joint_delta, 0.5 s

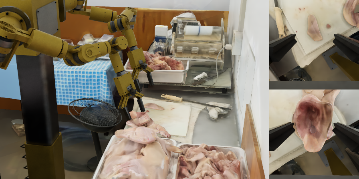R joints -32 114 49 -31 -1 85 90, 469 -17 45, 37 -14 -92, -52 -85 -8, 90. L joints 13 60 3 -107 -55 77 -65, 481 199 103, 33 -17 -93, -51 -86 -3, 89. Camera 779 -1714 940, -17 90 -40, 98 19 0

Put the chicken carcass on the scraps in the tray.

R516366577319629632539466 L499716523643503522428501
